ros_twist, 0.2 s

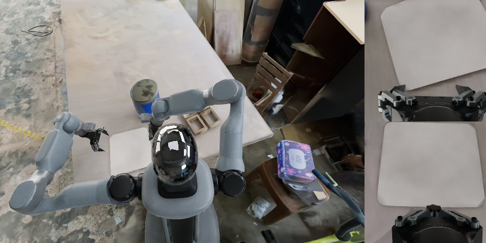R 341 156 869, -9 32 -94, 98 20 -2, 0. L 342 417 854, 4 -32 -95, -99 13 -8, 101. Camera -190 -9 1937, 52 -3 -86, -7 -100 -1

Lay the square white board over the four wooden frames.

right_twist: {linear: {x: 0.004, y: -0.002, z: 0.006}, angular: {x: -0.01, y: -0.03, z: 0.01}}
right_gripper: {position: 0.000}
left_twist: {linear: {x: 0.000, y: 0.000, z: 0.000}, angular: {x: 0.00, y: 0.00, z: 0.00}}
left_gripper: {position: 0.101}
